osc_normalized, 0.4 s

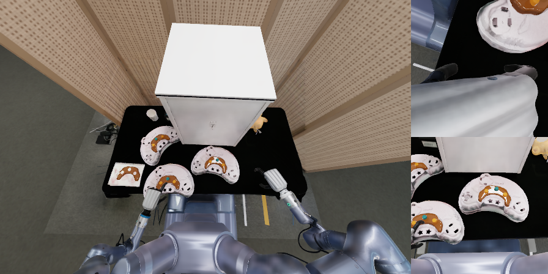R 268 -351 150, 3 41 -91, 93 31 17, 73, tips 3 90 126, -6 149 141, -14 88 86, -30 82 72, -47 87 66. L 195 223 33, 32 -46 -83, 91 -9 40, 81, tips -14 90 133, -9 156 140, 8 84 88, 24 83 75, 41 91 65. Camera 222 -24 901, 37 -1 -93, 0 -100 2

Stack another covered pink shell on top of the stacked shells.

[0.000, 0.000, 0.000, 0.000, 0.000, 0.000, -0.60, 0.000, 0.000, 0.000, 0.000, 0.000, 0.000, 0.000, 0.000, 0.000, 0.000, 0.000, 0.000, 0.000, 0.000, 0.000, 0.004, 0.001, 0.003, 0.000, 0.002, 0.010, 0.42, 0.002, 0.027, -0.024, 0.006, -0.021, 0.003, 0.000, 0.000, 0.000, 0.000, 0.000, 0.000, 0.000, 0.000, 0.000]
